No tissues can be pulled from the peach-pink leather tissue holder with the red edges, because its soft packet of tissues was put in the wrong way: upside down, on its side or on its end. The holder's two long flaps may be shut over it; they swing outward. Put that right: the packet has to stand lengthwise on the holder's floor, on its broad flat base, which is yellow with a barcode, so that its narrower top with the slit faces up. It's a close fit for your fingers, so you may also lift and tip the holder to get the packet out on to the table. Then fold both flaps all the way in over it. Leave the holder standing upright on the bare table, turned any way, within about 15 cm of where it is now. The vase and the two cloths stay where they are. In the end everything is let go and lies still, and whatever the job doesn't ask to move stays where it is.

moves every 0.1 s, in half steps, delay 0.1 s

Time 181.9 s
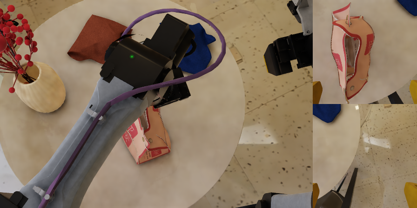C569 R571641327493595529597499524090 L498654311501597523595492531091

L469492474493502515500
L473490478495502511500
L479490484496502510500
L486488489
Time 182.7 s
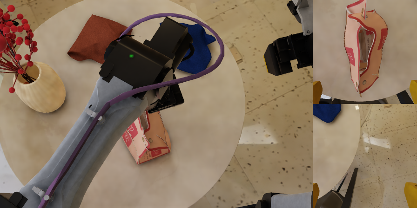C569 R571641327493595529597499524090 L494654307494598518595500531092

L502496501
L502496501
L502494501
L502496501
L502496501
L502496501
hold
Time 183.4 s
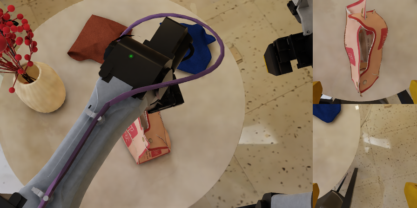C569 R571641327493595529597499524090 L494653307494598519595500531092

hold
hold
hold
hold
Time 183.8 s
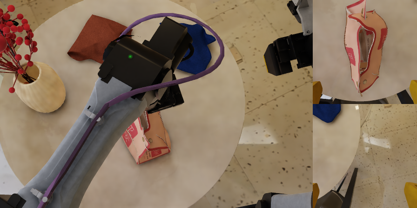C569 R571641327493595529597499524090 L494653307494598519595500531092

hold
hold
hold
hold
